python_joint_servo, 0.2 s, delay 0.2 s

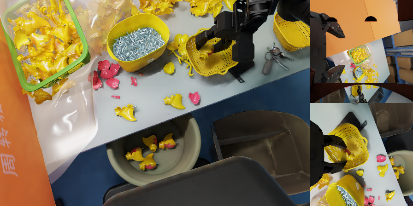R joints -66 -63 72 -81 27 -48 62, 489 -296 69, 19 17 -97, 32 92 23, 55. L joints -26 138 13 -96 140 79 -3, 369 343 531, 54 -12 -83, -27 -96 -3, 108. Camera 139 7 753, 29 -9 -95, -30 -95 0
right.servo_j([-1.148, -1.095, 1.254, -1.418, 0.469, -0.846, 1.081])
right.gripper.move(0.055)
left.servo_j([-0.456, 2.404, 0.223, -1.683, 2.440, 1.387, -0.046])
left.gripper.move(0.108)

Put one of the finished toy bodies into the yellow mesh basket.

right.servo_j([-1.116, -1.036, 1.271, -1.347, 0.538, -0.840, 1.015])
right.gripper.move(0.067)
